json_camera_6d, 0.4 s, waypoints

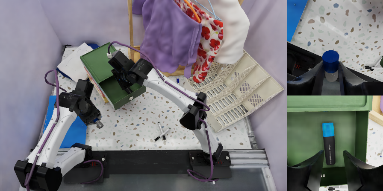R -81 -68 889, -28 -11 95, 82 -54 18, 40. L -224 111 861, -1 25 97, 78 -60 17, 26. Camera 973, 1 -48 -88
{"right": {"position": [-0.081, -0.068, 0.889], "rotation": [-0.489, -0.837, -0.246, 0.824, -0.536, 0.183], "gripper": 0.040}, "left": {"position": [-0.224, 0.111, 0.861], "rotation": [-0.621, -0.760, 0.189, 0.783, -0.599, 0.165], "gripper": 0.026}}

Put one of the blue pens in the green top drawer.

{"right": {"position": [0.012, -0.123, 0.865], "rotation": [-0.406, -0.875, -0.262, 0.893, -0.441, 0.090], "gripper": 0.041}, "left": {"position": [-0.175, -0.009, 0.783], "rotation": [-0.622, -0.777, 0.100, 0.776, -0.628, -0.052], "gripper": 0.000}}
